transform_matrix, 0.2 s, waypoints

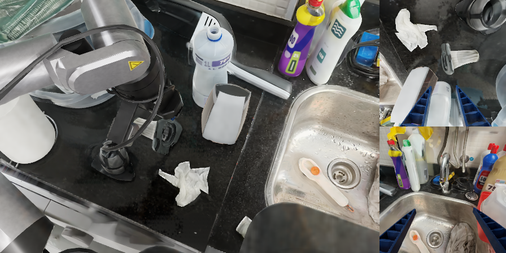R 436 -312 161, 92 26 -28, 28 -96 3, 101. L 364 249 154, 15 -12 -98, 17 98 -9, 41. Camera 31 70 813, 43 16 -89, 34 -94 0
right matrix: 0.261 0.279 0.924 0.436 0.110 -0.960 0.259 -0.312 0.959 0.034 -0.281 0.161; gripper: 0.101
left matrix: -0.975 0.170 0.147 0.364 0.153 0.981 -0.120 0.249 -0.164 -0.094 -0.982 0.154; gripper: 0.041

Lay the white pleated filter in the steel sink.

left matrix: -0.960 0.162 0.229 0.362 0.074 0.934 -0.350 0.270 -0.271 -0.319 -0.908 0.109; gripper: 0.040
